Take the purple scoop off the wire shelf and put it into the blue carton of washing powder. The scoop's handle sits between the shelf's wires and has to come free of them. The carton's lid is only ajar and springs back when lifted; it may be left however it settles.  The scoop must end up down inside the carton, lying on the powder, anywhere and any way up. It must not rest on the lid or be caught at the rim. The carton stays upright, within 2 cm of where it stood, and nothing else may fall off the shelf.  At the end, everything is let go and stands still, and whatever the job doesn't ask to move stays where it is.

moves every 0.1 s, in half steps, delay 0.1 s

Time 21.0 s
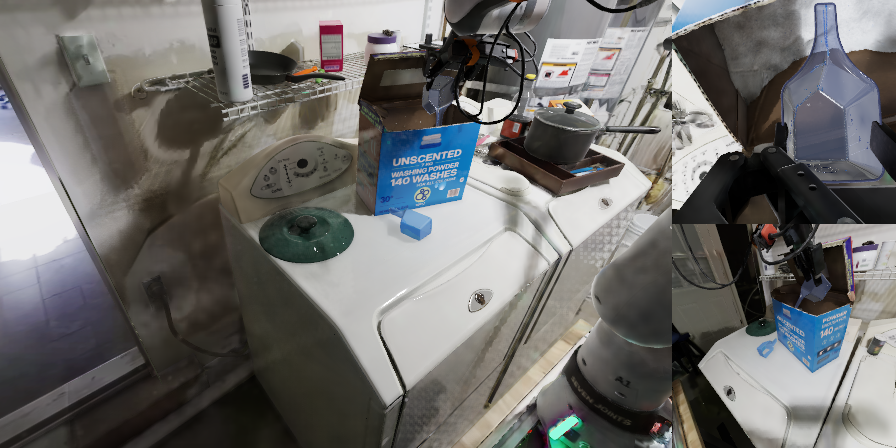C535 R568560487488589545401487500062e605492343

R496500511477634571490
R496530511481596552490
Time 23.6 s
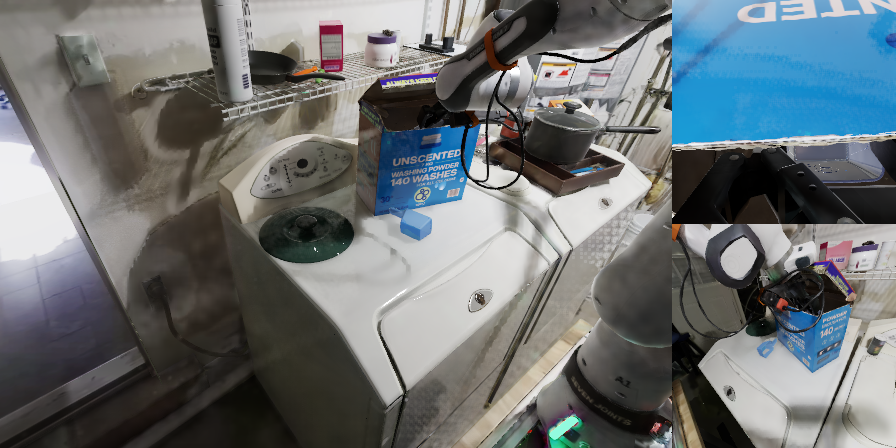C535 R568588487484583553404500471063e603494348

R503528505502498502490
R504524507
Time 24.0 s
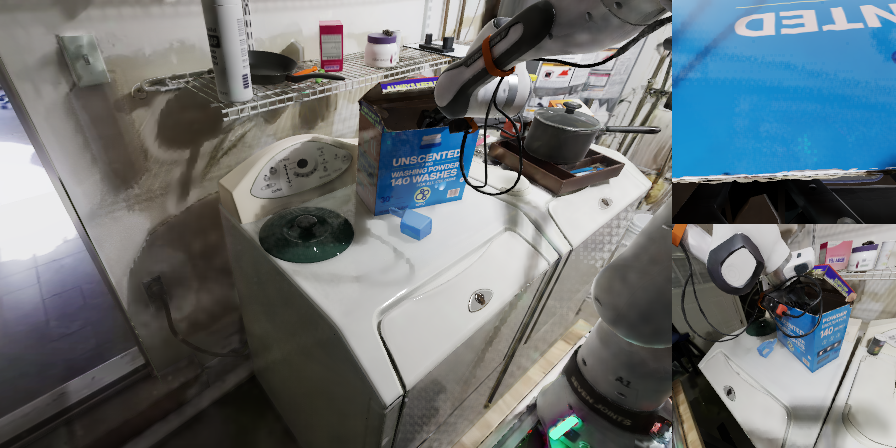C535 R568591486484582555404500471063e603494349

R504508507
R504508507
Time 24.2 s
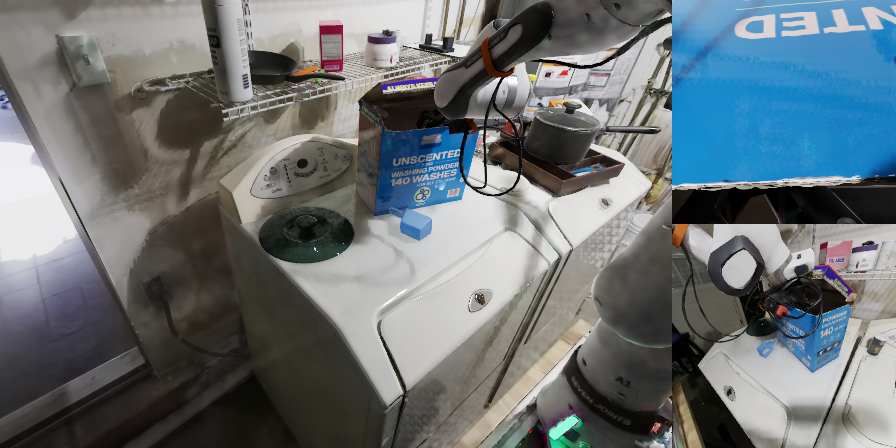C535 R568591487484582555404500471063e602494349

R504508507
R504506507
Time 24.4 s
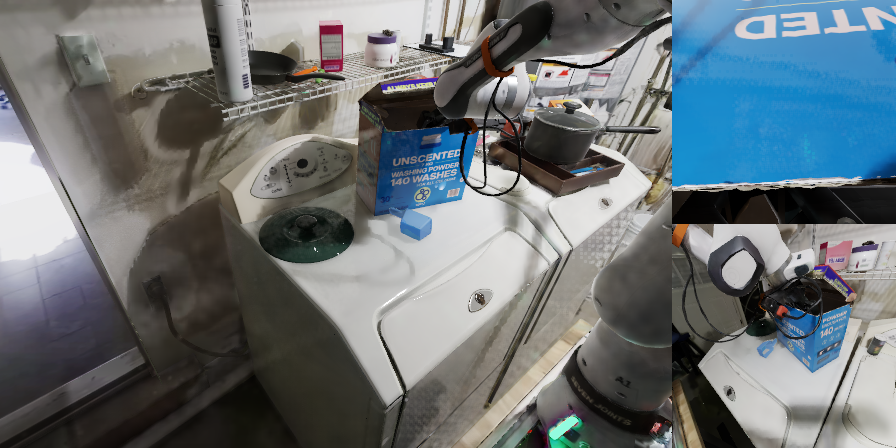C535 R568591487483582555404500471063e602494349

R501504506
R501502506
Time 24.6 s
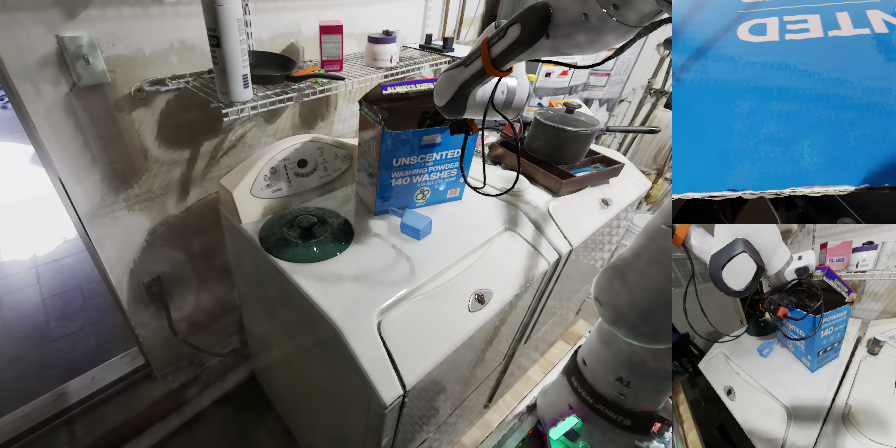C535 R568592487483582554404500471063e602494349

R501502504
R501500504
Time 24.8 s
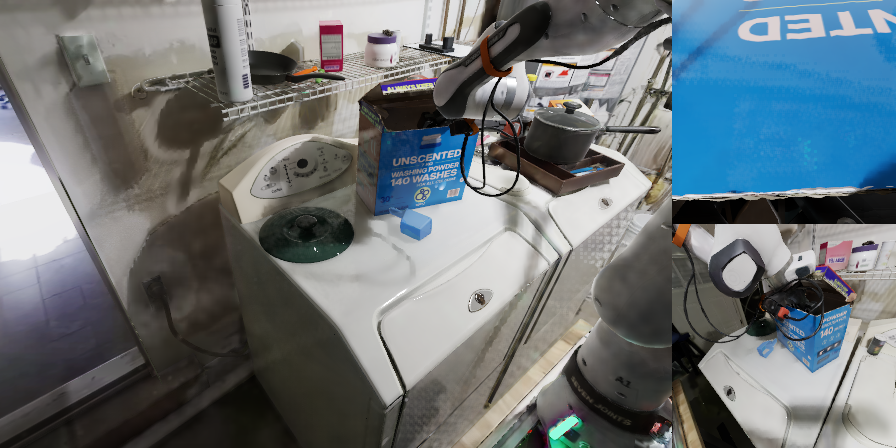C535 R568592487483582555405500470063e602494350

hold
hold
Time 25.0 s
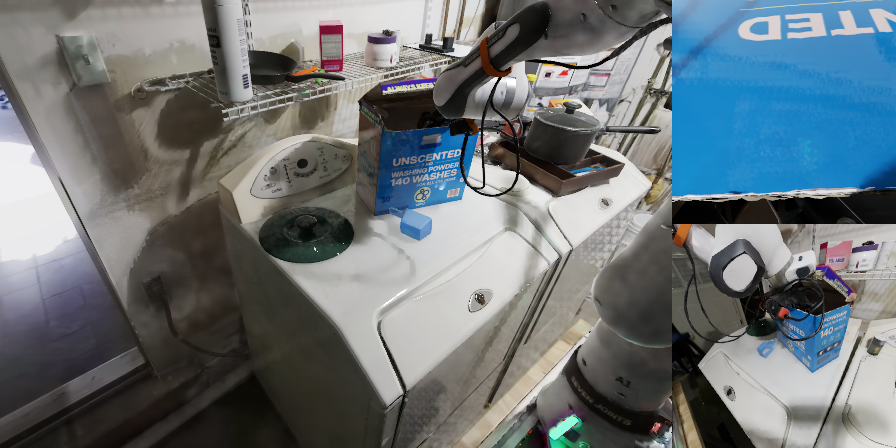C535 R568592487483582554405500470063e602494350

hold
hold
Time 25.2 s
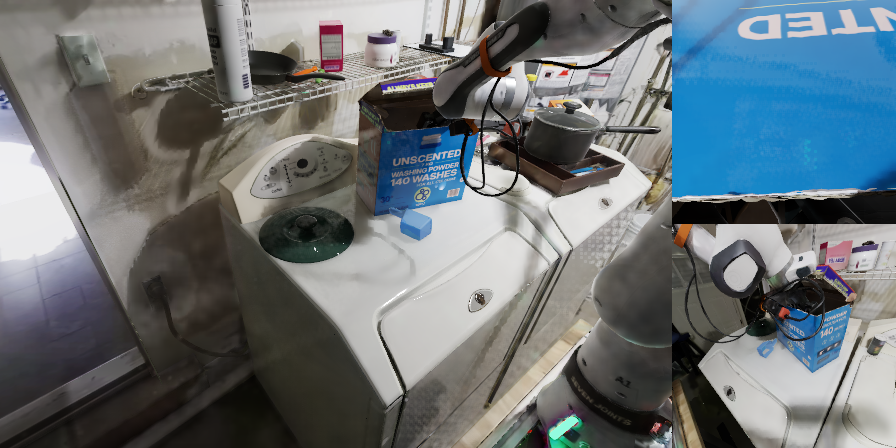C535 R568592487483582554405500470063e602495350

R500498500500500500526
R502498500500500500526
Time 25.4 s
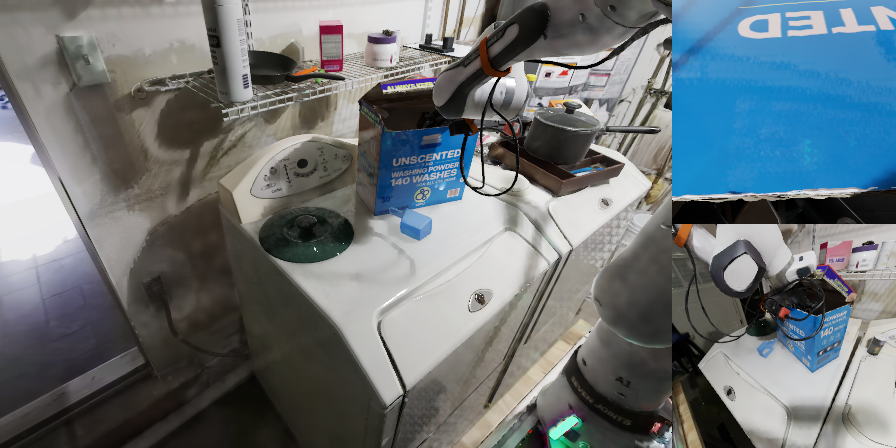C535 R568592487483582555405500470063e602495350

R502500500500500500526
R502500500500500500519
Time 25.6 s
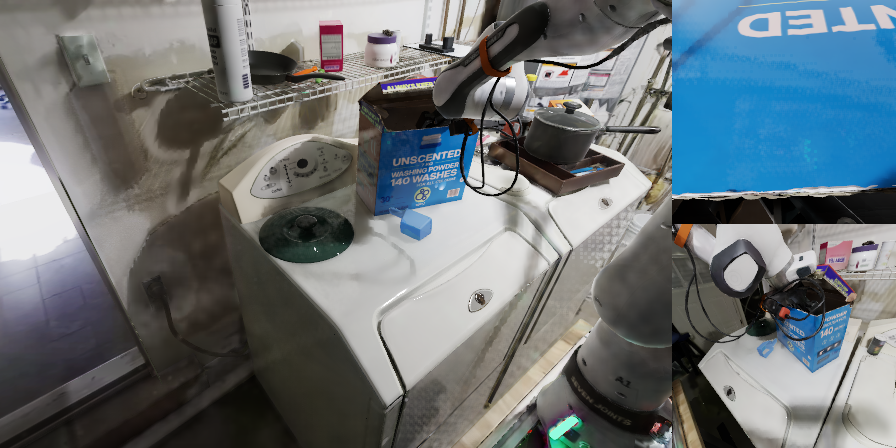C535 R568592487483582555405500470074e602495350

R502500498500500500508
R500500498
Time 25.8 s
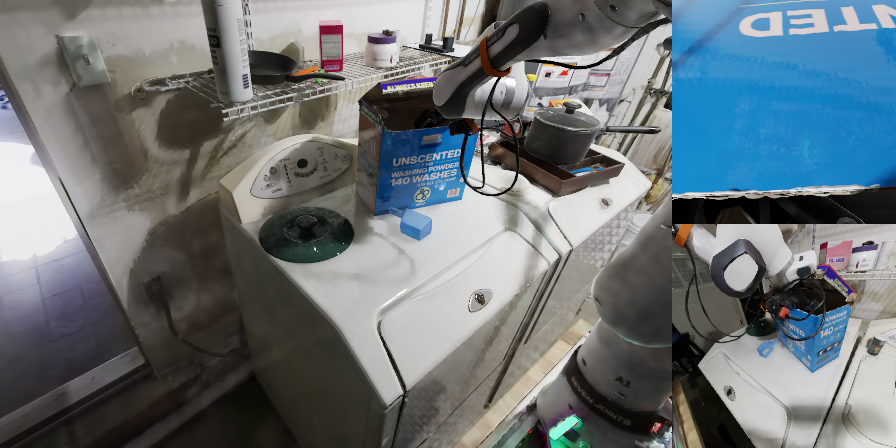C535 R568592488483582555405500470088e602495350

hold
hold
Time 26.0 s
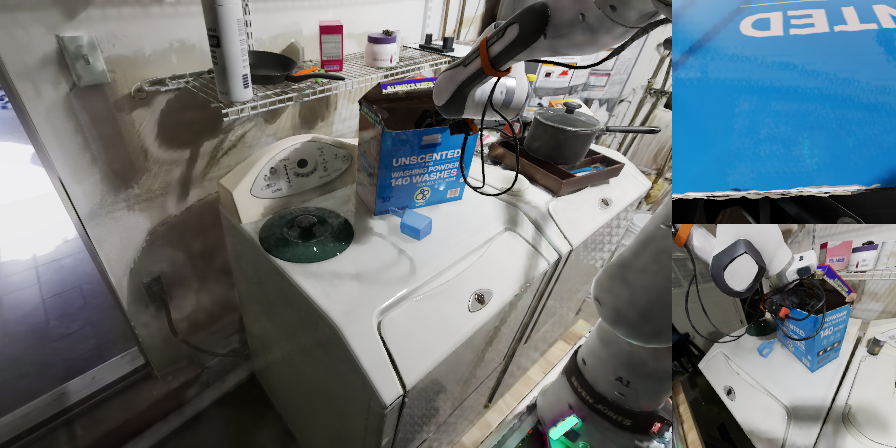C535 R568592488483582555405500470088e602494350

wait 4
R504478483498500498500
R509456469493500497500
R518418443489500496500
R525386422485502495500
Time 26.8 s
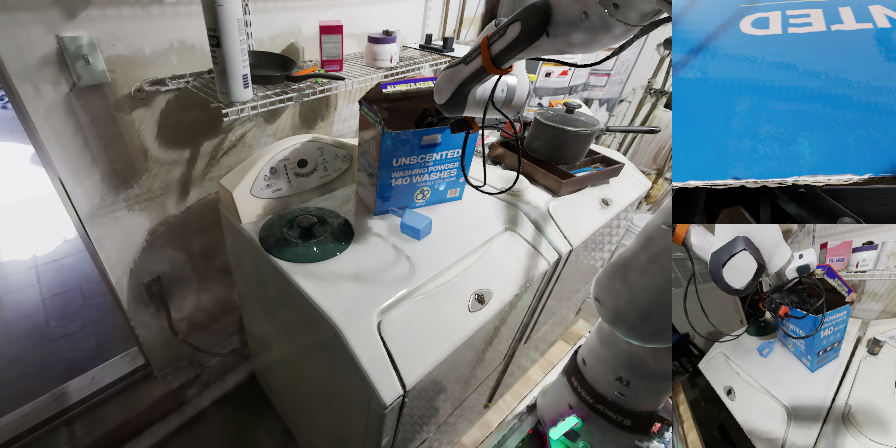C535 R568590486483583553405500469088e603494348

R533364410482504494500
R536356404480504494500
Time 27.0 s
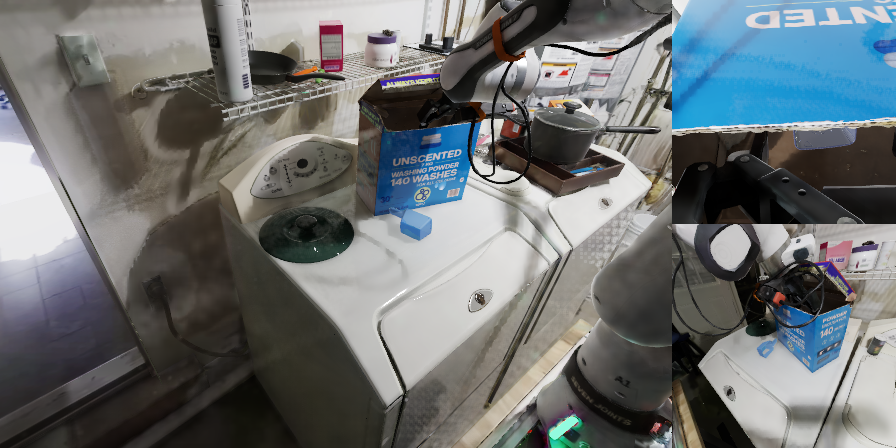C535 R569582482483585550405500468088e605492342

R536358404480504494500
R536364408480506492500
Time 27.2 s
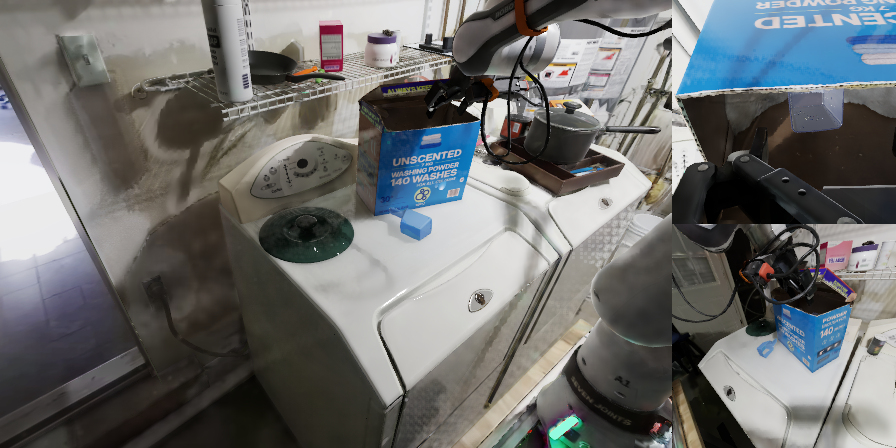C535 R571569474484588545405499468088e609491332

R536368416482506492500
R536370422481508490500
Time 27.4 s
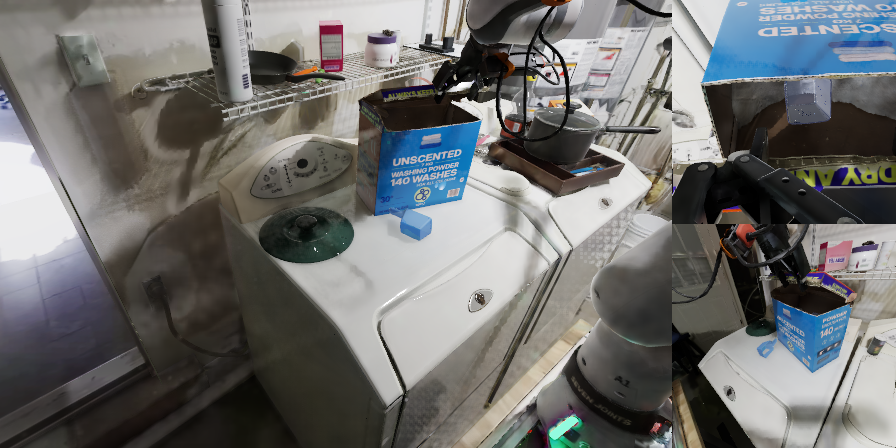C535 R572561469484590542406499467088e611491327

R532382435484508491500
R531394446484508491500
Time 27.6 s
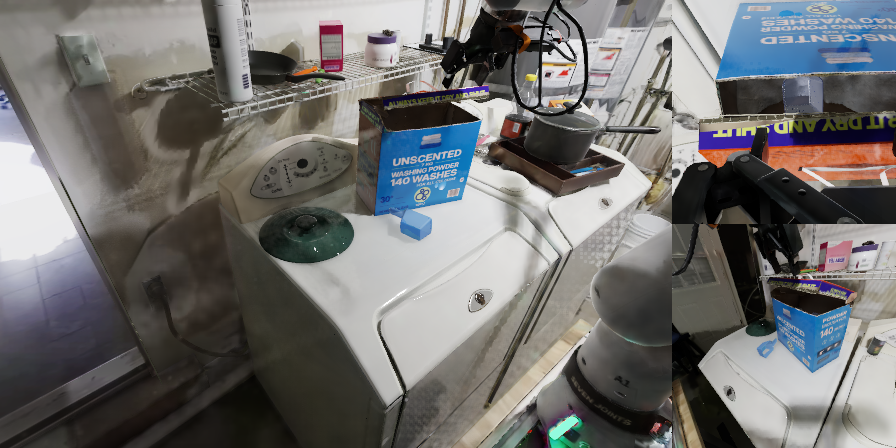C535 R574550463485591538406498467088e613491322

R525432468488508492500
R521466485492508494500
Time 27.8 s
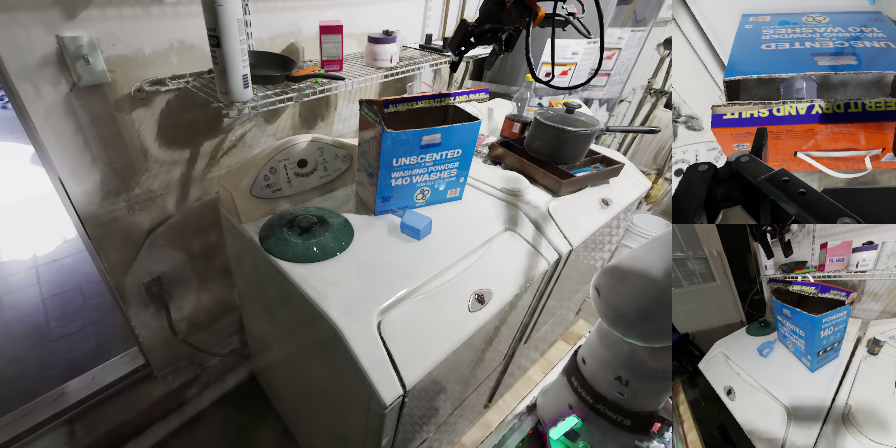C535 R575542459486593535406498467088e613491320

R518494496494508493500
R516506500496508493500
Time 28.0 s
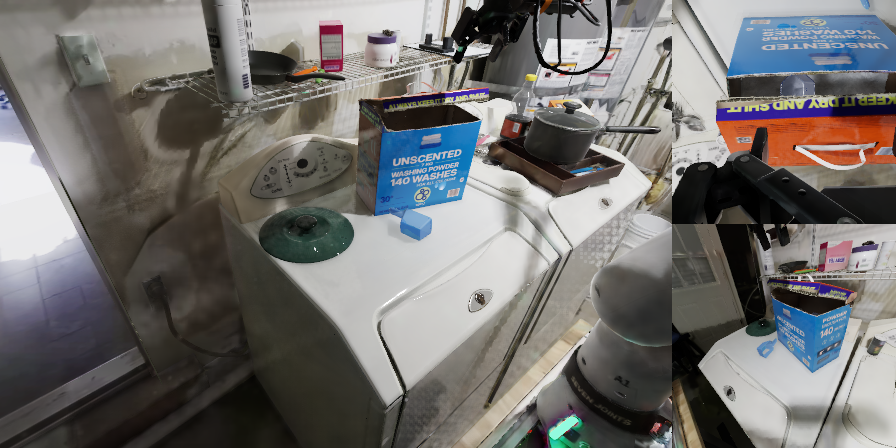C535 R575539458486593534406498467088e614491319

R517506502496508493500
R517504502497510495500
